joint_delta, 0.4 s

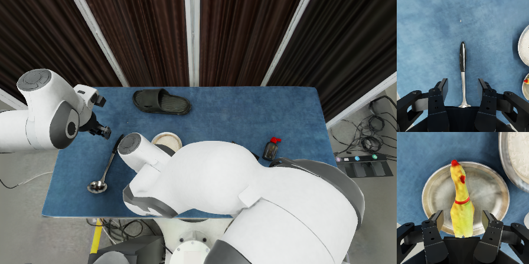R joints 18 24 27 -132 -17 138 -34, 316 80 38, -17 -18 -97, 74 -68 0, 58. L joints -27 -4 34 -143 4 139 -24, 462 311 179, 0 0 -100, -29 -96 0, 45. Camera 194 -50 893, 37 1 -93, 3 -100 0

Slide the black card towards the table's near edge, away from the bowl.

R436316562473628387407501 L500500500500500500500501
